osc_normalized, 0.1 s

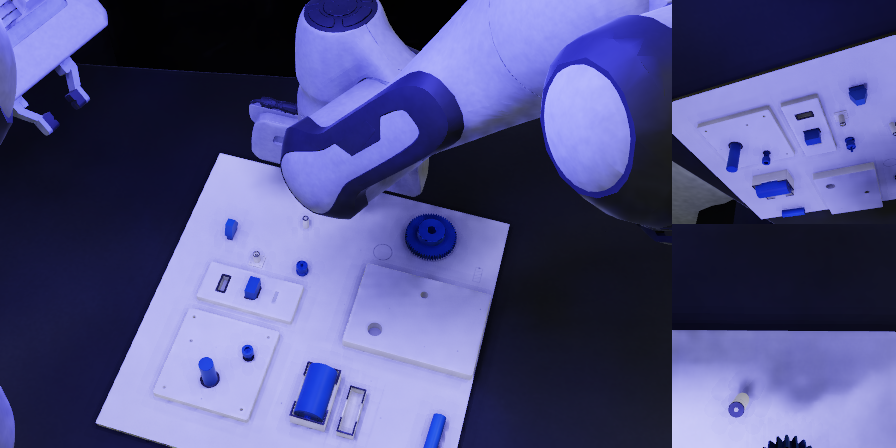R 492 42 75, 0 0 -100, -24 -97 0, 15. L 454 323 241, -40 -59 -71, 83 -56 0, 28. Camera -126 13 958, 54 3 -84, 5 -100 0

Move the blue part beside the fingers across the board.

[0.028, 0.034, -0.048, 0.000, 0.000, 0.000, 1.00, 0.000, 0.000, 0.000, 0.000, 0.000, 0.000, 0.23]
